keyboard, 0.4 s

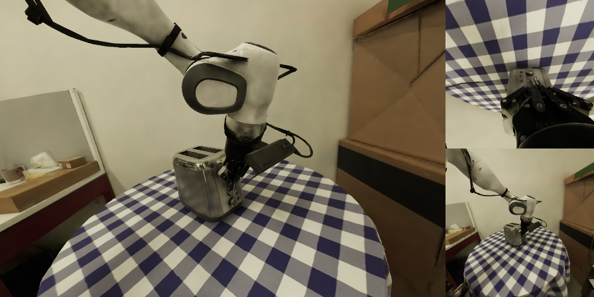R -8 232 414, -26 93 26, -74 -2 -67, 0. Camera 336, -4 27 96, 99 14 0

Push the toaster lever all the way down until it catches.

> f9
